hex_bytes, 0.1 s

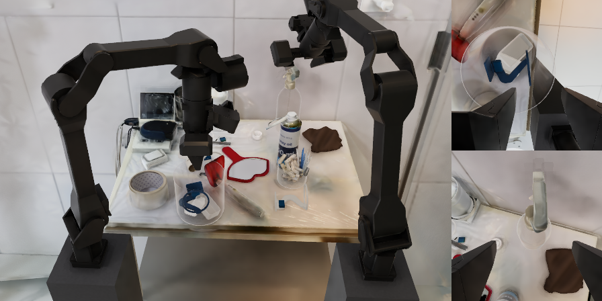R 192 504 1060, -17 81 56, 97 2 25, 68. L -61 569 743, -1 99 -13, 2 -13 -99, 41. Camera 741, 0 59 81, 100 0 0

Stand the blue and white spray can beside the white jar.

7627E07C686482279E37C80080080080080080087E
